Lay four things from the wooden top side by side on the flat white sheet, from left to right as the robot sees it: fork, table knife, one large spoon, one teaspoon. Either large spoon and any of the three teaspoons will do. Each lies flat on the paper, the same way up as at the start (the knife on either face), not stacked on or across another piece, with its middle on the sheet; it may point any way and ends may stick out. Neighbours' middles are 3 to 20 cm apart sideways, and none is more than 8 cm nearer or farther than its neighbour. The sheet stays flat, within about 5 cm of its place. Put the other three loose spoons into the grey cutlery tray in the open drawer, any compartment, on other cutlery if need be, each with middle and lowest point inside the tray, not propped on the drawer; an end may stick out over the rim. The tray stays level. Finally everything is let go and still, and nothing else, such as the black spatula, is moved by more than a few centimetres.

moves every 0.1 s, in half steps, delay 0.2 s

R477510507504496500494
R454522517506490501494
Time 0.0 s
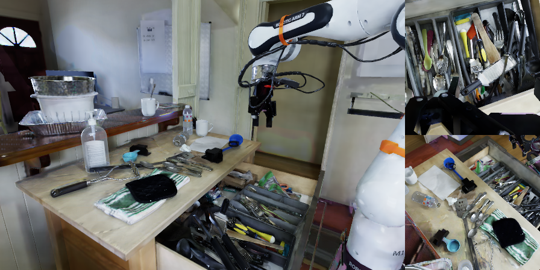C518 R557560450499596471427479435088e613484365

R416540530512484501487
R387554539514478502491
R370562545516474502484
R363564550516472504491
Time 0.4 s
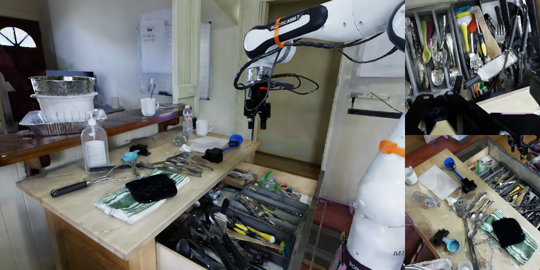C518 R551563452499597474430481431077e611484367

R360562556516472504484
R362558558516472504491
R362556560516472504484
R360556560516472504491
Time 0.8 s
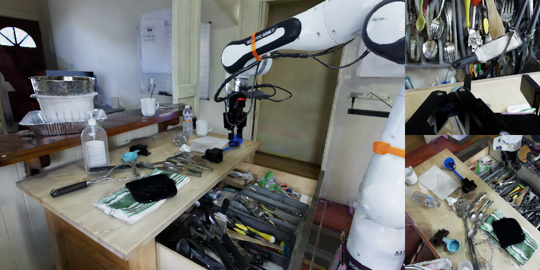C518 R532573458501599483440487421058e601485374

R362558560518470504483
R362560560518470504491
R368566559518472502485
R374572559518472500492
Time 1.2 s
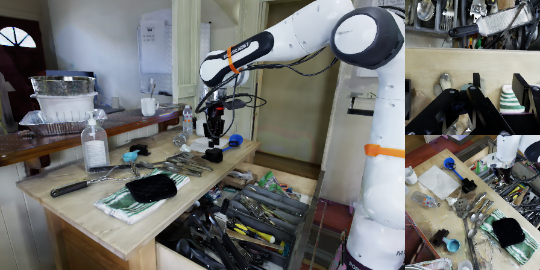C518 R512583464500600491451492413040e589489382

R389576555512480499493
R401576551508486499500
R420568545504492498500
R435560541504494500500
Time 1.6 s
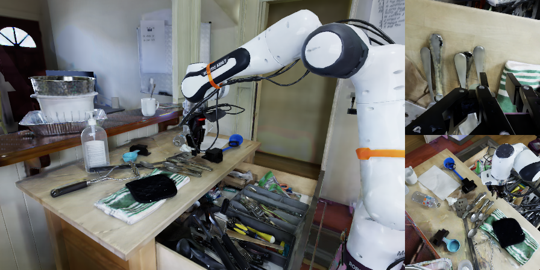C518 R495594470500600498461498408028e577495389

R448544532
R459530525
R470514517
R478502512
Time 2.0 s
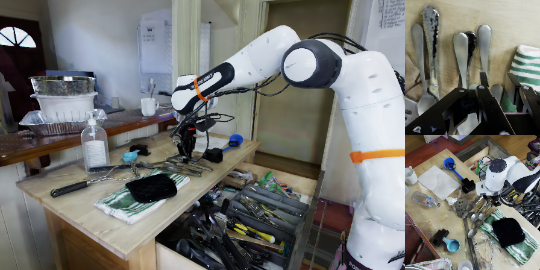C518 R487604474500600499462499407028e569501394

R483498508
R487496507
R487496507
R489498505
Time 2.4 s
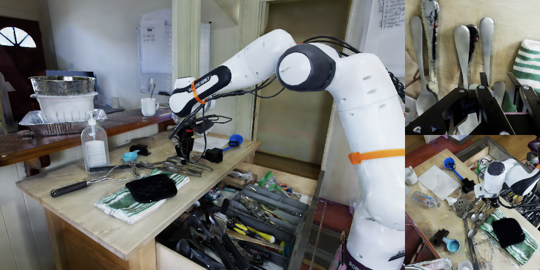C518 R485605475500600499463500407028e568503396

R489500505
R494502503
R496502503
hold
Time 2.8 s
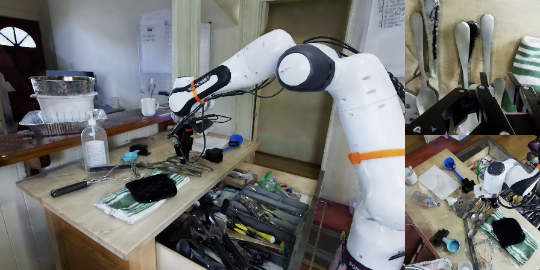C518 R484605475500600500463500407028e567503396

hold
hold
hold
hold
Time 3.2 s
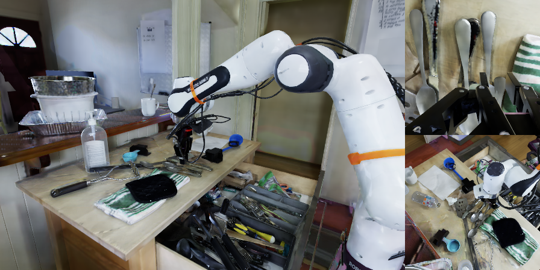C518 R484605476500600500464500407028e567504396

R504504500500498500500
R506508503
R507512505500496500500
R509516505
R509520505
R509520505500498500500
R510520503
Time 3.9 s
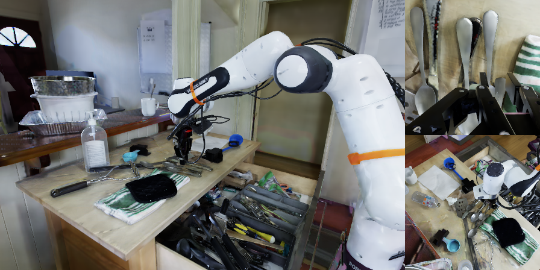C518 R484606476500600500465500406028e567504397

R508520501
R508518499
R508520499
R508522497
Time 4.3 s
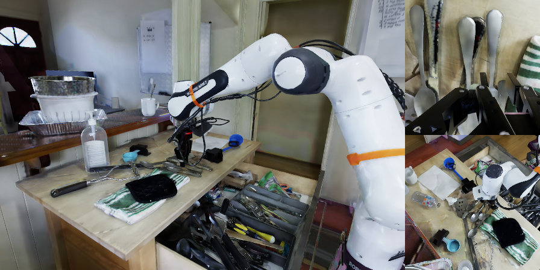C518 R484609477500600500466500406028e566505397

R510520497
R511522495
R511522495
R509520495
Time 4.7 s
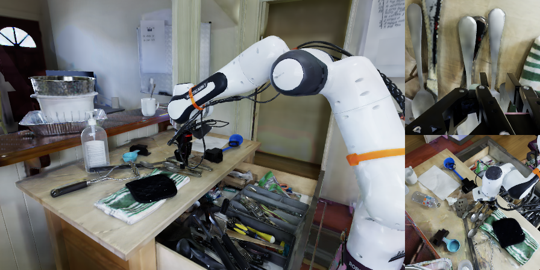C518 R484611477500600500466500406028e565506398

R509520495
R509520495
R509518495
R509520495
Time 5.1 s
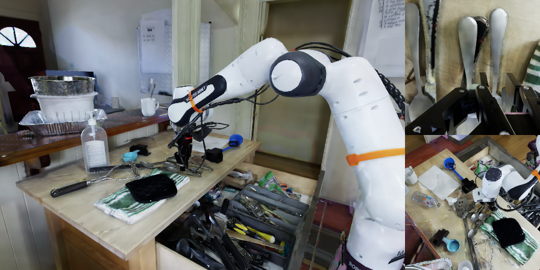C518 R484614477500600500466500406028e565507398

R509522495
R509520495
R509520495
R509520495
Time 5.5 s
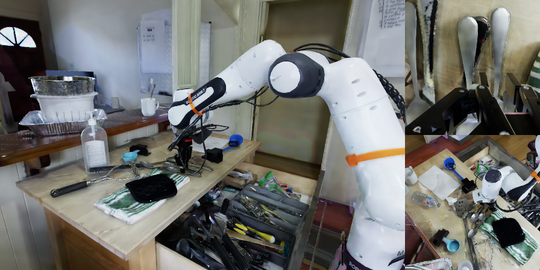C518 R484617477500600500466501406028e564508399

R509520495
R509520495
R509524495
R500500500
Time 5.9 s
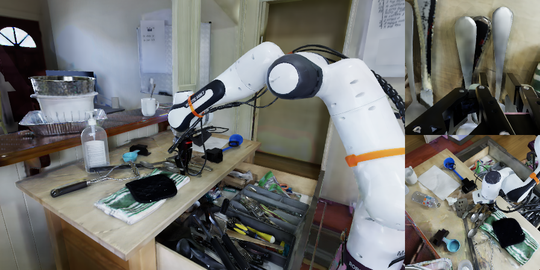C518 R484618477500600501466501406028e563508399

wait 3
R500500500500500500472
R500500500500500500472
R500500500500500500475
R502502500500500500485
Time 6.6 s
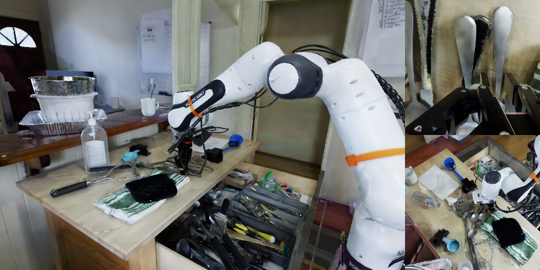C518 R483618477500600501466501406020e563508399

R502502500500500500492
R502502500500500500492
R502502500500500500492
hold
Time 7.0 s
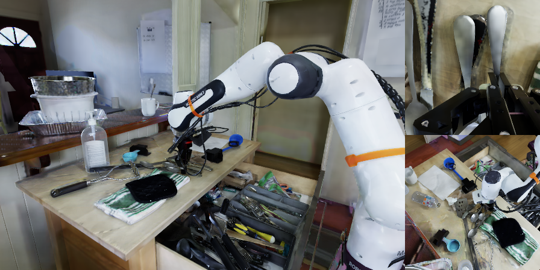C518 R483618477500600500466500406009e564508399

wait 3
R502490500
R502480500
R502448500
R502418498
R505386495
R509366491
R511392489
R513430490
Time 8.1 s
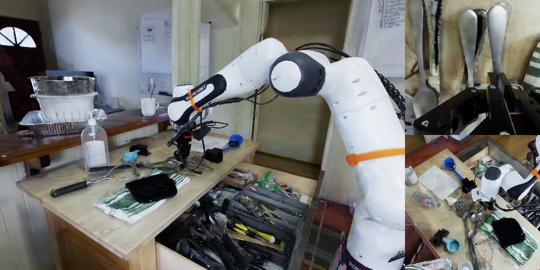C518 R482608479498600501466500406009e565506398

R515466490
R515488492499500494492
R515492492499500494492
R513492493499500494492
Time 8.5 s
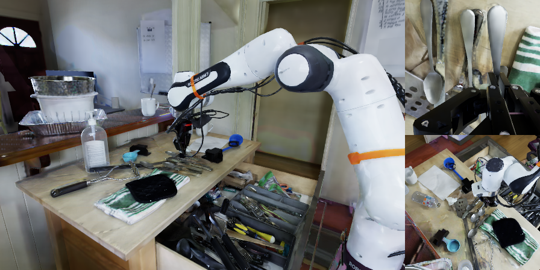C518 R482600478497600501466500406009e567504397

R511490495
R506490497
R504490498
R502492498
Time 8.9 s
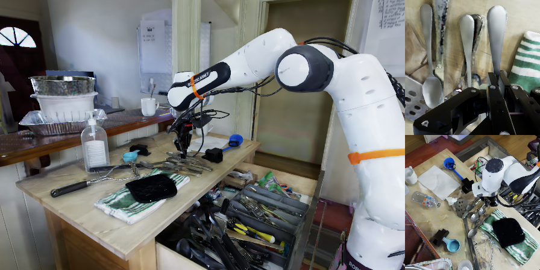C518 R483600478499600500467500406009e567504397

R500494498
hold
hold
hold
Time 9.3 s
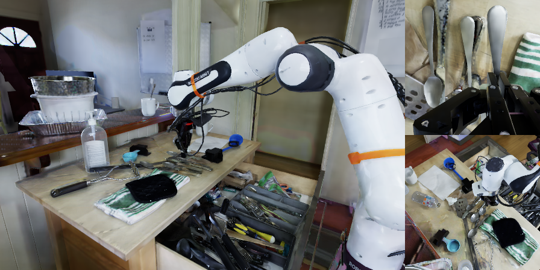C518 R484599478500600500467500406009e568503396

hold
hold
hold
hold
hold
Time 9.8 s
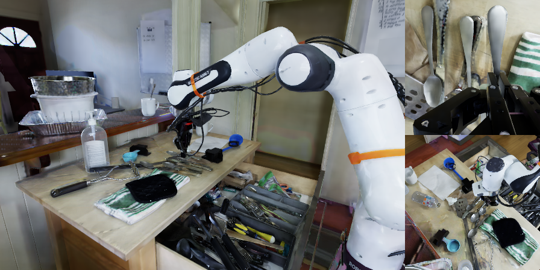C518 R483599477500600500467500406009e568503396

hold
R529502508500502500492
R559502515500504500492
R602502524500508500492
R634500528500510502492
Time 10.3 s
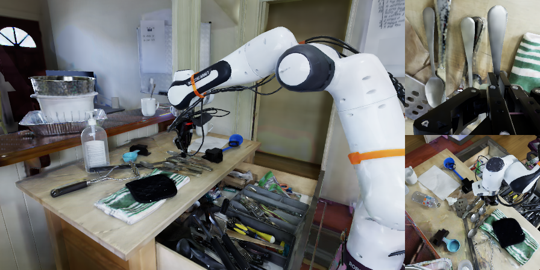C518 R485599478501600501466501406009e568503396

R653498532500510504492
R659496531501508506492
R660496529501506508492
R656498527503506508492
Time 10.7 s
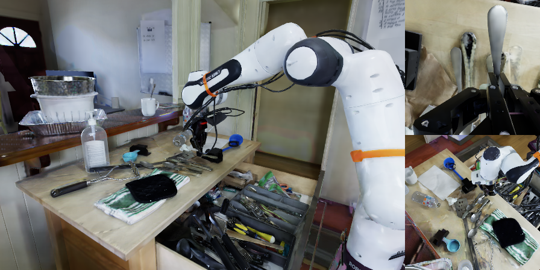C518 R503599484503600499458501409009e574499395

R652500524503506508492
R648500524503506508492
R648502526503506506492
R646500530503506506492
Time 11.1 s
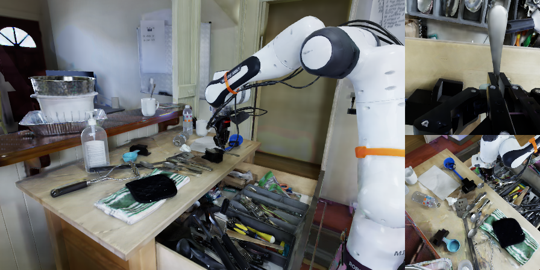C518 R528599490503600499452500412009e584494393

R645502532505506507492
R645504534505506507492
R641524533505508507492
R637542533505508507492
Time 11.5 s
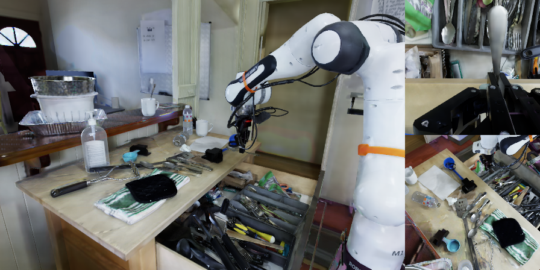C518 R555600495503600498445499417009e592491392

R612576527505504507492
R588606525505500507492
R550628520505498507492
R526642517503496504492
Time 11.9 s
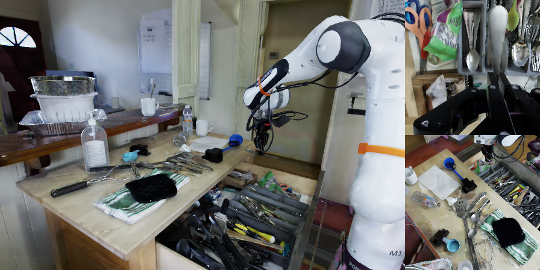C518 R574605499502600498440500420009e595491393

R508642517503494504492
R500636516503494504492
R498624518505496505492
R498614518505496505492
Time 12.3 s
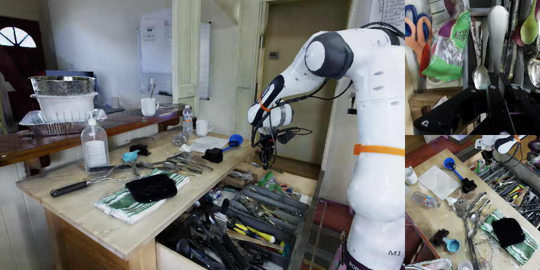C518 R580624499502600497440499420009e592495400

R498600518505496507492
R498592516505496507492
R498580518505496507492
R496572518505496507492
